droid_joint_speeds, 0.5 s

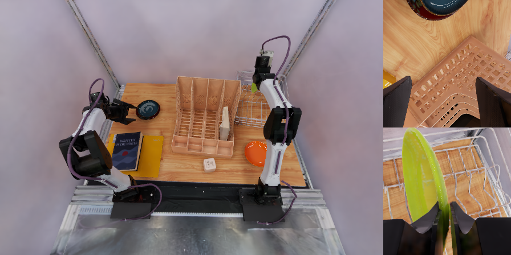R joints 0 130 121 -21 28 0, 616 -377 206, 77 -46 -45, -39 -89 24, 7. L joints 21 93 68 -32 28 -55, 391 344 157, 61 -25 -75, 70 -27 66, 60. Camera -108 12 855, 51 2 -86, 2 -100 -1

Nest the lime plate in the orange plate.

[0.00, 0.01, -0.01, 0.01, 0.00, -0.01, 1.00, 0.00, 0.00, 0.00, 0.00, 0.00, 0.00, 0.28]
